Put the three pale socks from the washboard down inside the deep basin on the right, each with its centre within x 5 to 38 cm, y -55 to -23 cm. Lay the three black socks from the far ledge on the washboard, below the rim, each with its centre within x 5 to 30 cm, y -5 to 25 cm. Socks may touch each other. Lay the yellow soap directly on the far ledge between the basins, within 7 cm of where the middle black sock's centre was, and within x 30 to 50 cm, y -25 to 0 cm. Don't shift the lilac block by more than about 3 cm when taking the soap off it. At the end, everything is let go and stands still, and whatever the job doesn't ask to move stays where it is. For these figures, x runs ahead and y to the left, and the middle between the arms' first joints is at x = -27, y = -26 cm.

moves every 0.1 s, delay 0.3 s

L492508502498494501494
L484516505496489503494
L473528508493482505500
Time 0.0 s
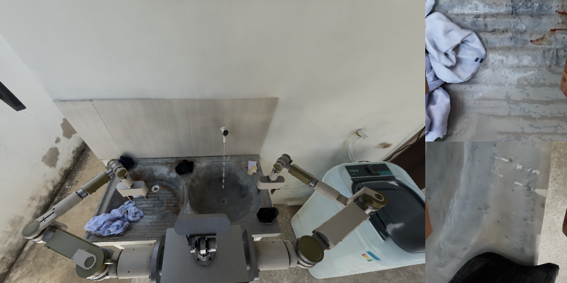C548 R588773380500600500600500503084 L385766366500600500600500506084

L466537509491476507500
L464539509490475507500
L466537509490476507500
L474528507493482505500
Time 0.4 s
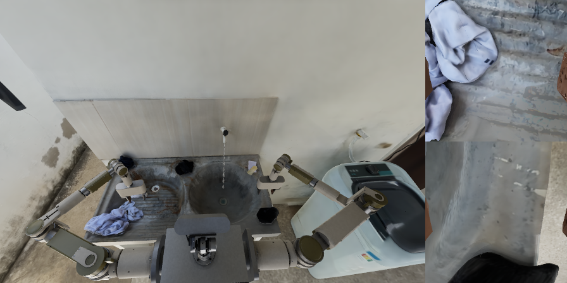C548 R588773380500600500600500503084 L377774367496600491596506526080

L482520505495488503500
L489511503498494502500
L496503501
L498500500
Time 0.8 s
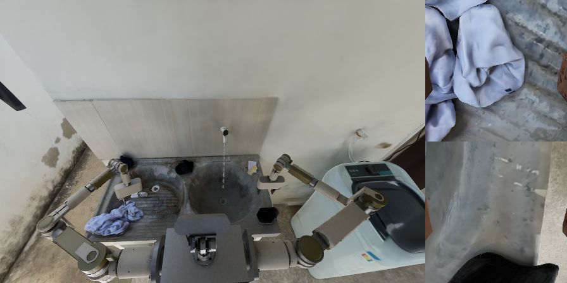C548 R588773380500600500600500503084 L365787370493597477583519552080

L498501501
L498501502
L498500501
hold
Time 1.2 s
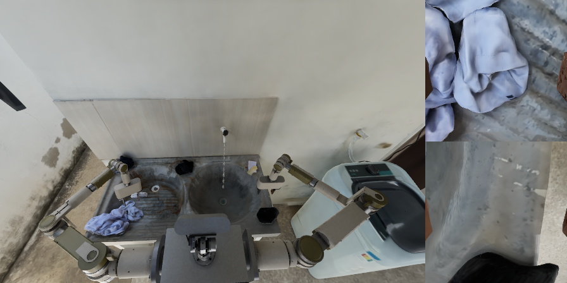C548 R588773380500600500600500503084 L364788370492597475581521555080

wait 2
L498513497
L496526492499502499500
L495530490499503499500
L496528490
L497523492
L497519494
L498516495
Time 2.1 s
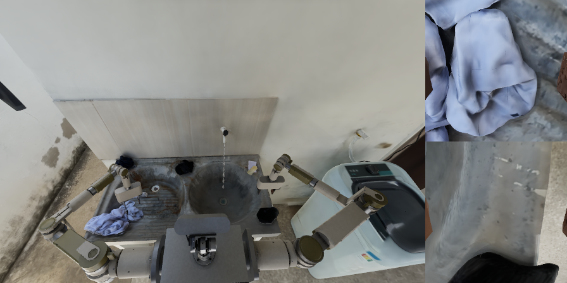C548 R588773380500600500600500503084 L363798367493597475583520553080

L498516495
L499510497499500500460
L500503498499501500460
L500500499500501500460
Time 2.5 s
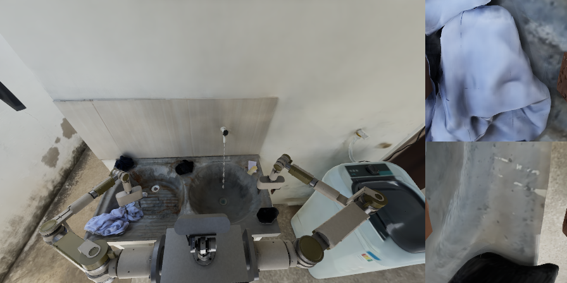C548 R588773380500600500600500503084 L362806365493597475583519553080

L500500500500500500460
L500500500500500500470
L500500500500500500477
L500500500500500500477
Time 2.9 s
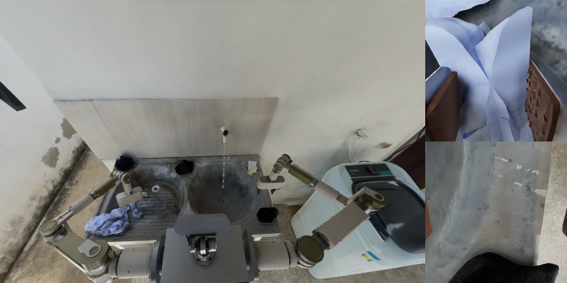C548 R588773380500600500600500503084 L362808365493597475583520552027

L500500500500500500477
hold
hold
hold
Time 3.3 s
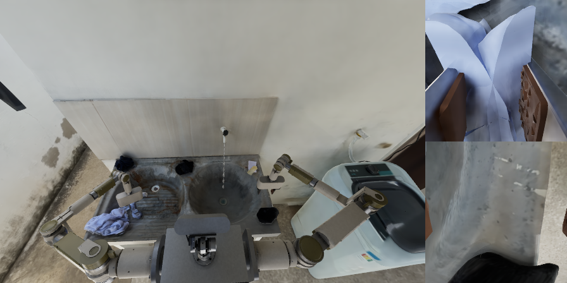C548 R588773380500600500600500503084 L362808364493597475583520552024

L500491500
L501481500
L505467502
L508457503
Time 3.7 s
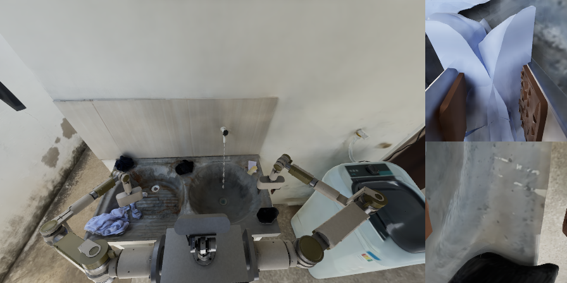C548 R588773380500600500600500503084 L362807364493596475583520552024

L514458504
L519461504
L517471503
L513480503
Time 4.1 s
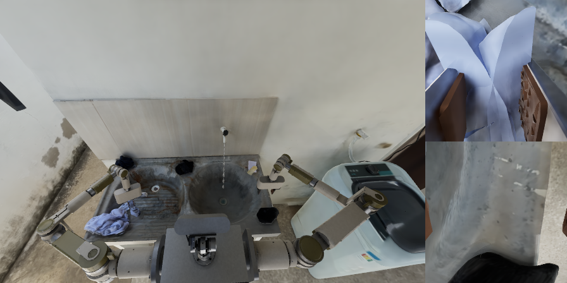C548 R588773380500600500600500503084 L364793365492596474583521552024

L506490501
L502497501
hold
hold
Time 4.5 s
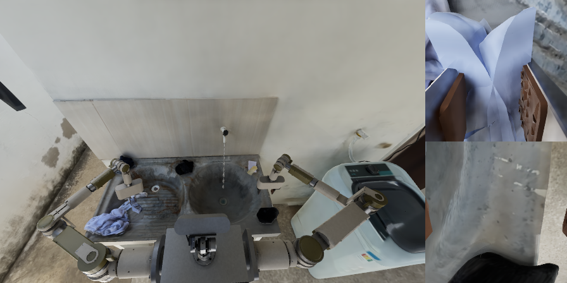C548 R588773380500600500600500503084 L370783366492596475583520552024

L513497501502501499490
L527493502503502498490
L545489504504504497490
L559487505505505497490
L566489506506505497490
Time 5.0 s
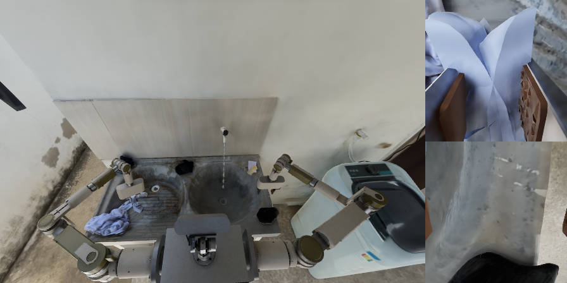C548 R588773380500600500600500503084 L374781366493597476583519552024

L568490506506506496490
L568493505506506496490
L568495505507506496490
L569497505506506496490
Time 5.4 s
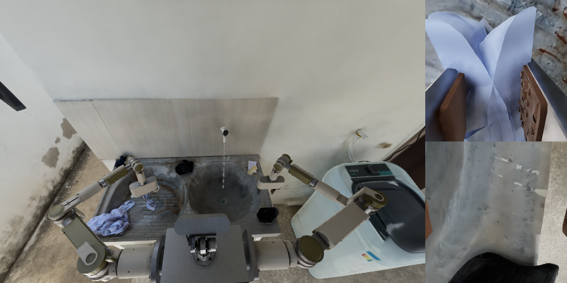C548 R588773380500600500600500503084 L398777369496599485587511548024

L569499505506506497490
L569500506506506497490
L569500505506506496490
L569501505506506496490
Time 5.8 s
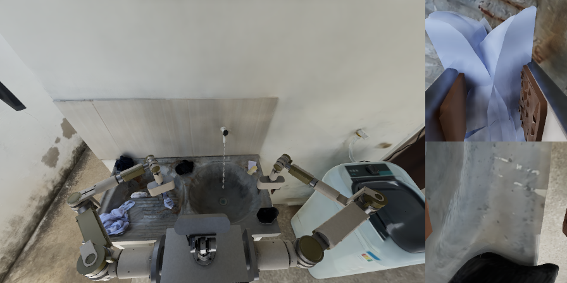C548 R588773380500600500600500503084 L427775372501600494591502542024

L569502504506506496490
L569507504507506496490
L568512504507507496490
L564522503506506497490
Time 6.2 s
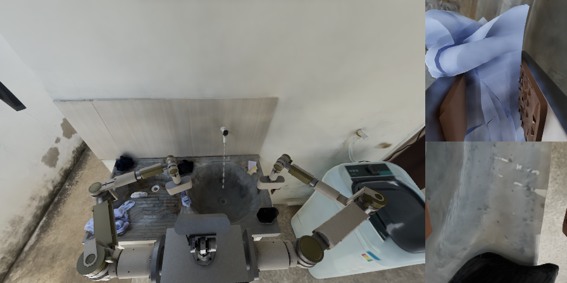C548 R588773380500600500600500503084 L455775377506600503594493534023

L562530503505505497490
L555540500502503498490
L547549499
L537557498
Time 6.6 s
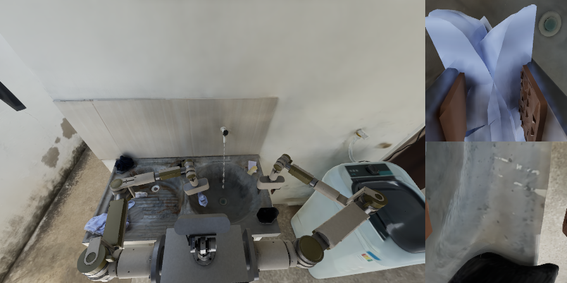C548 R588773380500600500600500503084 L482782381512598513596485525023

L529562498
L524563498
L523563497
L518552497
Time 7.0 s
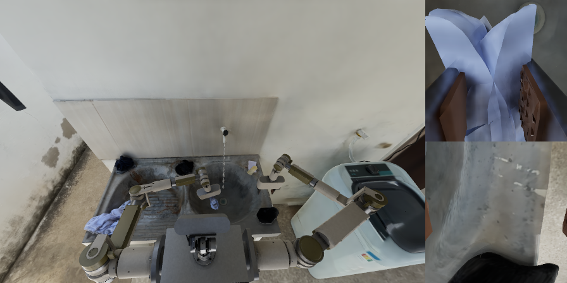C548 R588773380500600500600500503084 L500804383513598514596484524023

L514541497
L509529499
L506522499
L505519500
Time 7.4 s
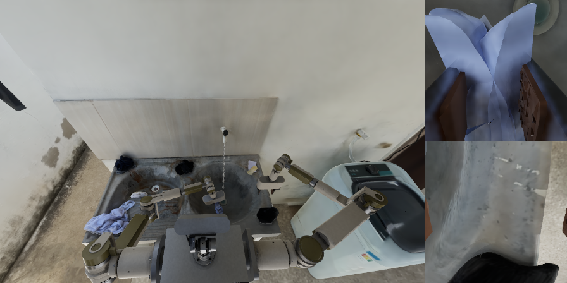C548 R588773380500600500600500503084 L509827383513598514596484524023

L504519501
L502511500
L501503499
hold
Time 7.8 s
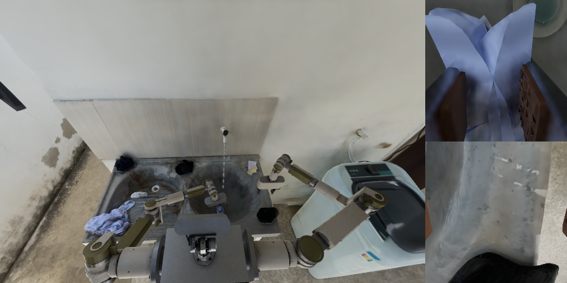C548 R588773380500600500600500503084 L511836384513598514596484524023

hold
hold
hold
L500500500500500500540
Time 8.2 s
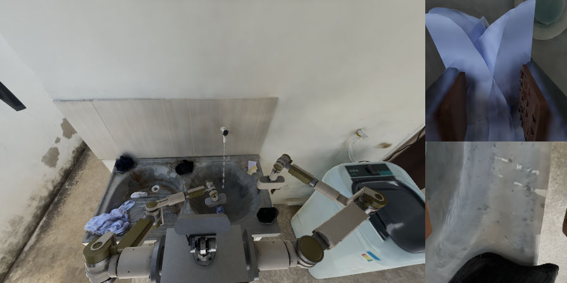C548 R588773380500600500600500503084 L511838384513598514596484524023

L500499500500500500540
L500499500500500500531
L500499500500500500505
L498487501
L496475501501499500500
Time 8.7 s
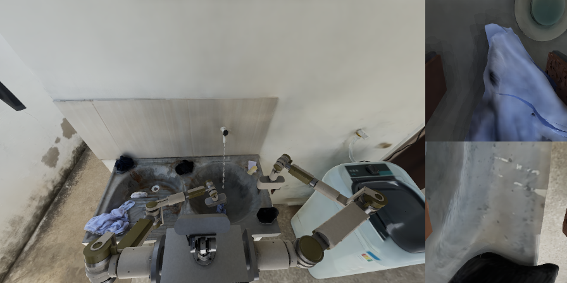C548 R588773380500600500600500503084 L511838384513598514596484524063

L491459506501497501518
L487448510501497501518
L485442515502497500505
L483441516501497500500
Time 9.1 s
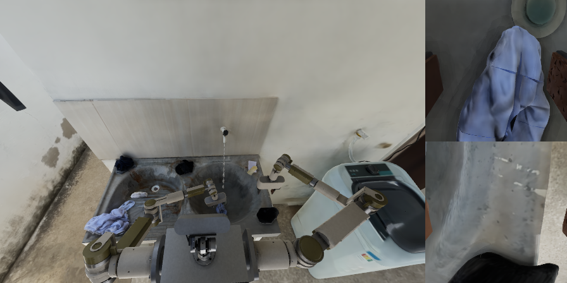C548 R588773380500600500600500503084 L510831384513598514595484525072

L481441519501497501500
L481441520502496501500
L476446524502496501500
L470450528501497501500
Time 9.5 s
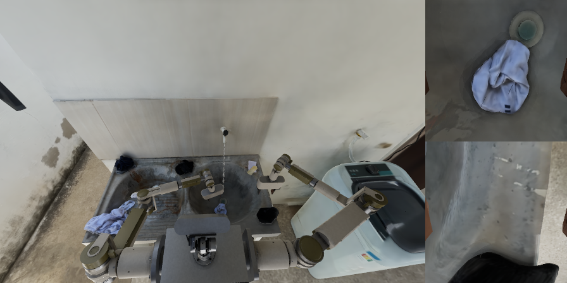C548 R588773380500600500600500503084 L503807389511598515594485529084

L463458533501496501500
L459464535501495501500
L455471537501496501500
L453477539501496501500
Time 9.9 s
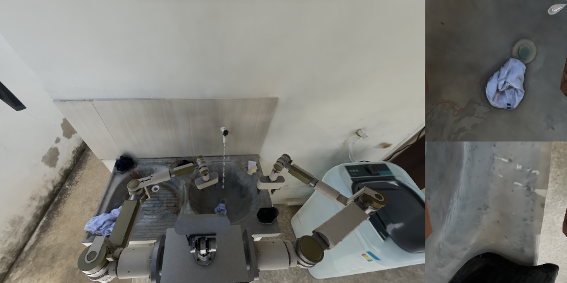C548 R588773380500600500600500503084 L492786398508598517593486534084

L451483540501495501500
L451486540501496501500
L450486539501496501500
L450486539501496500500
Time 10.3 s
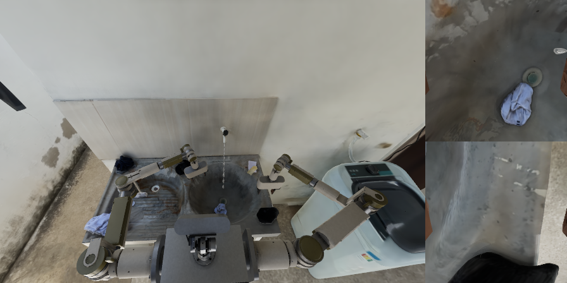C548 R588773380500600500600500503084 L473775412506598519591487539084

L454488537501496500500
L456488535501496501500
L467491526
L477494518500498500500
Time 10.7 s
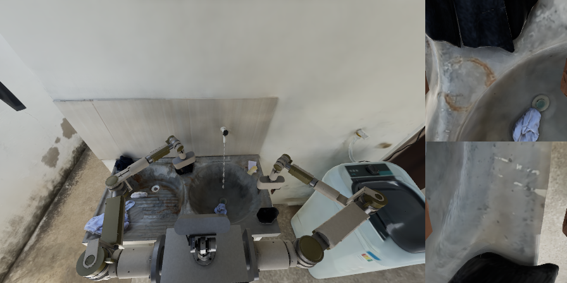C548 R588773380500600500600500503084 L452769428504598520589487543084

L489497509
L497498503
hold
hold
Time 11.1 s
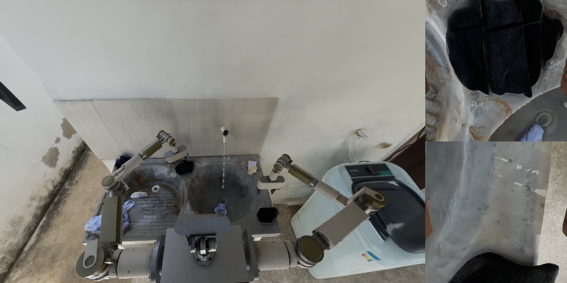C548 R588773380500600500600500503084 L440766438503598521588488546084

hold
L497510496500499498480
L494521493499499495480
L490532490498498492492
L488538488498497490500
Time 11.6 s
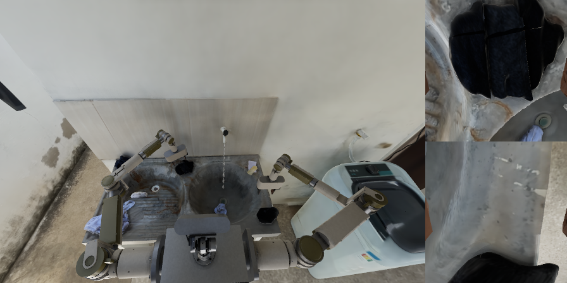C548 R588773380500600500600500503084 L439766438503598521588487546078

L490532491499498493500
L493523494499499497500
L497518497
L498517498
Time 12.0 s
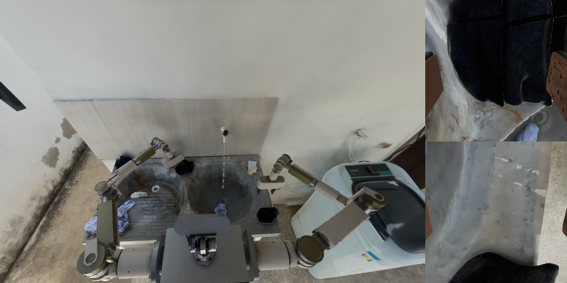C548 R588773380500600500600500503084 L436779434514597520584478549065

L499516499
L500515499
L500509499500500500460
L500503499500500500460
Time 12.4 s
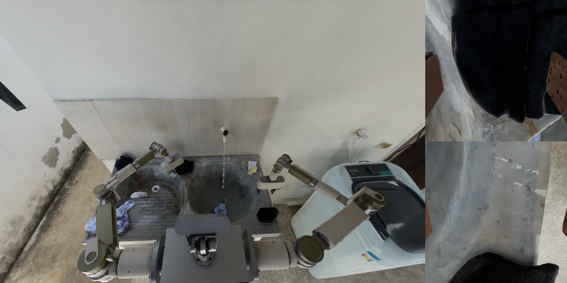C548 R588773380500600500600500503084 L436786432516597520584476549065

L499501500500500500460
L500501500500500500460
L500500500500500500460
L500500500500500500460
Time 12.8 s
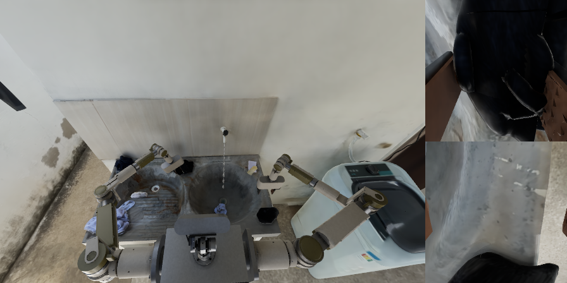C548 R588773380500600500600500503084 L435789432516597520583476550042

hold
L500487499
L500474498
L496460493500500499462
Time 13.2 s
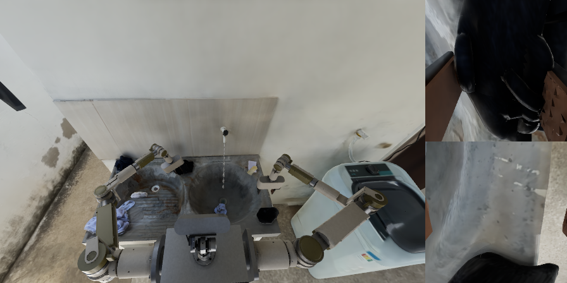C548 R588773380500600500600500503084 L435789432516597520584476550041

L493452487500500499462
L491462486501500500462
L492474487
L494487492
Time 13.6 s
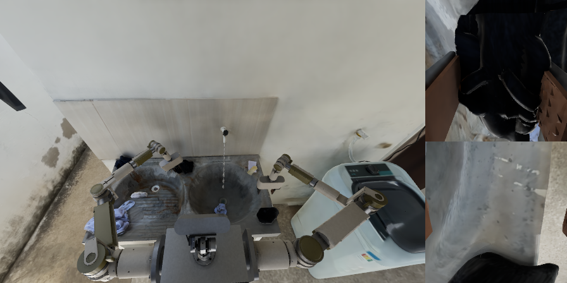C548 R588773380500600500600500503084 L434778430516597519584476549039

L498496499
hold
hold
hold
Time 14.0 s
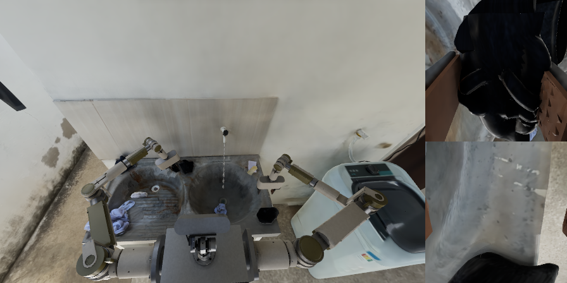C548 R588773380500600500600500503084 L432768425516597520584476549039

L490503490498498501490
L481507481496497501490
L467512470493495502490
L457516461491494503490
L453518457490493503490
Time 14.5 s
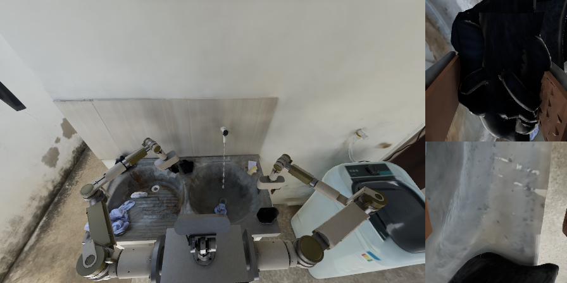C548 R588773380500600500600500503084 L429769423515597518583477551039

L452518455490492504490
L452518455490493504490
L452518456490493503490
L452519455490493503490
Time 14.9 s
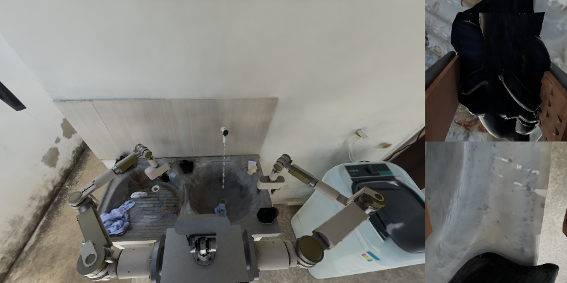C548 R588773380500600500600500503084 L413776405510599506579488561039

L452519455489493503490
L462521464491493503490
L471523472493494503490
L481523480496497502490
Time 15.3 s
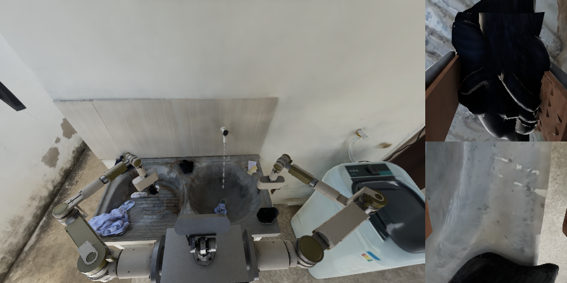C548 R588773380500600500600500503084 L393783385506599491573502569039

L488521486
L492522489
L493524491
L495523493
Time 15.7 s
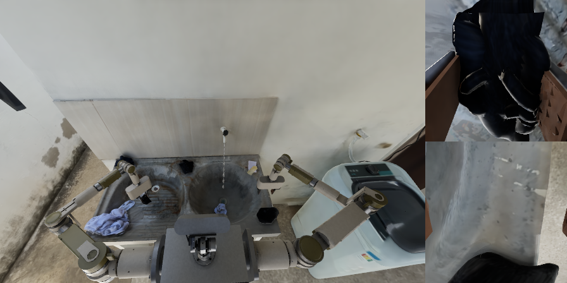C548 R588773380500600500600500503084 L384792374504599483568510573039

L496522494
L498512496
L499503498
hold
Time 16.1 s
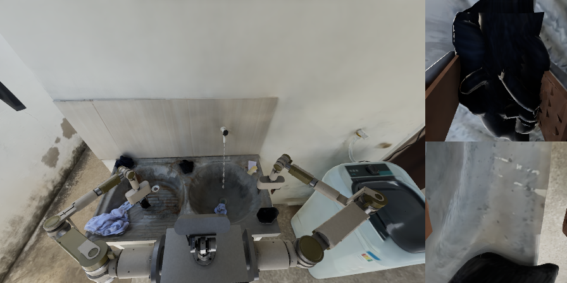C548 R588773380500600500600500503084 L381802371504599483568510573039

hold
L500500500500500500522
L500500500500500500522
L500499500500500500516
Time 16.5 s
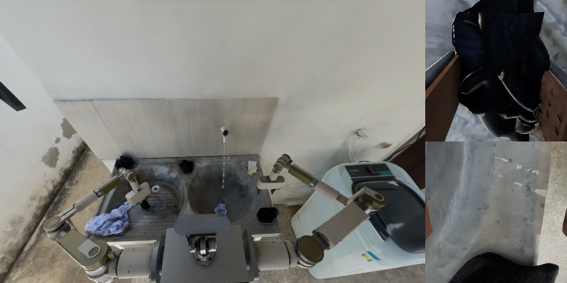C548 R588773380500600500600500503084 L381804371504599484568510573039

hold
L499486502498494501500
L497473503497489503500
L487471520496479507516
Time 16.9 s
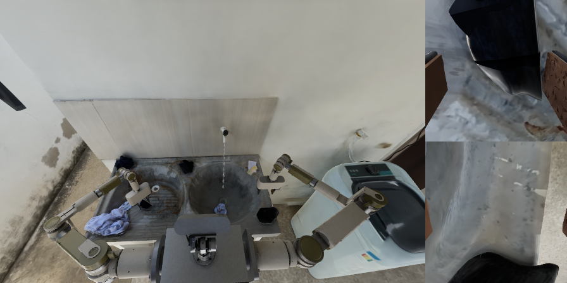C548 R588773380500600500600500503084 L381804370504599483568510573060

L477474534494470510516
L472495545494470509505
L469515552495473508500
L468522550495475508500
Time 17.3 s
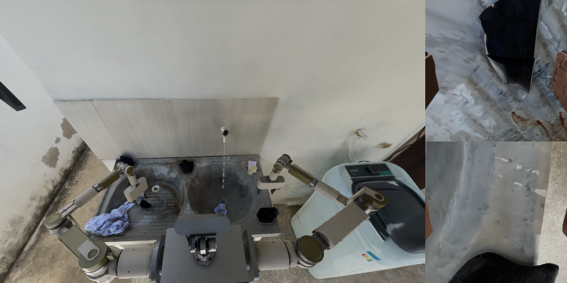C548 R588773380500600500600500503084 L376794375501597477546520586074

L471521547494476508500
L479516536496482506500
L487511526498488504500
L494505513498494502500
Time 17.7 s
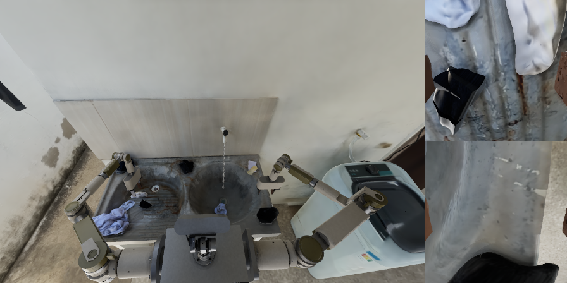C548 R588773380500600500600500503084 L362799395501595469505531595077

L500501503
hold
hold
hold
